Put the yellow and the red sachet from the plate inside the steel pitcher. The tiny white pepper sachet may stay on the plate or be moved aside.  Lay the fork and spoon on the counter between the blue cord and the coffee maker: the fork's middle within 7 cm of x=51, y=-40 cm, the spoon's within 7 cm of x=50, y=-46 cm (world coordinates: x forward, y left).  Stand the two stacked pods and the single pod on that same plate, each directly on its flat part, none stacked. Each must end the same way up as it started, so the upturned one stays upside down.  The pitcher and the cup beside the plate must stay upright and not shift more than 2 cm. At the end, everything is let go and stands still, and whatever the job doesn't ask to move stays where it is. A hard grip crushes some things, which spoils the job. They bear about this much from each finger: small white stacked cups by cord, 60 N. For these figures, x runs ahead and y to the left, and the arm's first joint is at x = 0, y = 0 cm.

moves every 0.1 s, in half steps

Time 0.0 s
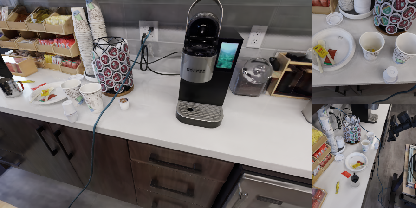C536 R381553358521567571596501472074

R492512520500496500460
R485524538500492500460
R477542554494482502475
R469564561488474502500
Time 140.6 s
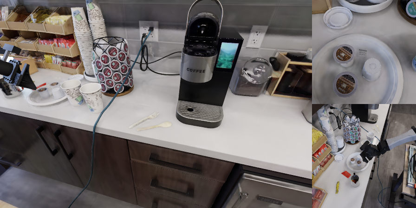C536 R355591407541569560585496447065

R504454484508502500500
R506452482510502500500
R506450482510502500500
R506448484512500500500
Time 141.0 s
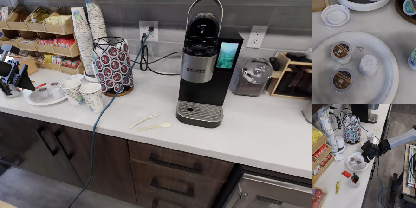C536 R355590404541569559585495447065

R504450488512500500500
R504456494510502500500
R502456500512502500500
R502458502512502500500
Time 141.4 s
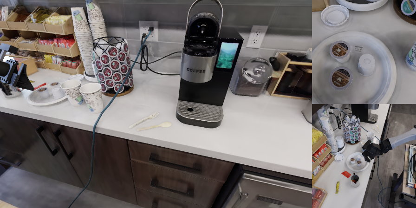C536 R355590403541569559585495447065

R504458502512502500500
R502458500510500500500
R502462502510500500500
R502474502508502500500
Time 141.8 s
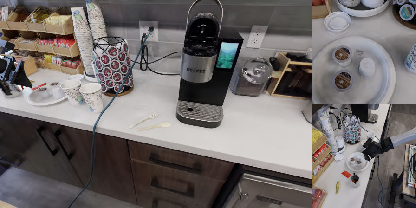C536 R355585403541567562585498447065

R502492500
R504504498
R502508498
R502504500
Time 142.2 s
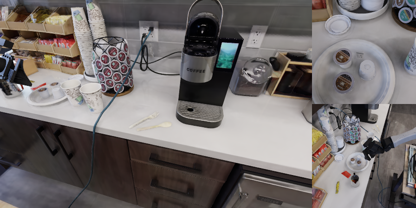C536 R355584403541566563584498446065

R502504500
R500504500
R500504500
R500504500
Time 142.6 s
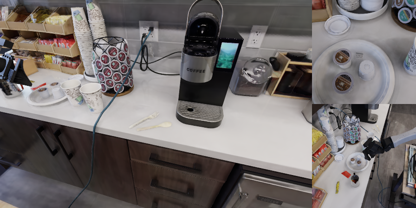C536 R356584403541566563584498446065

R500504500
R500504500
R500504500
hold
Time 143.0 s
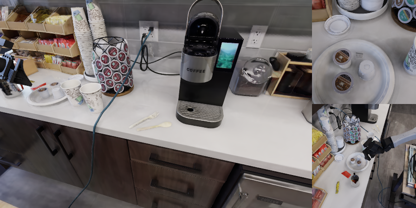C536 R356584403541566562584498446065

R500504500
hold
hold
hold
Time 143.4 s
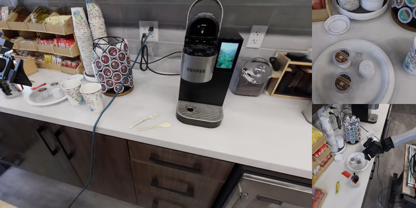C536 R356584403541566562584498446065

done
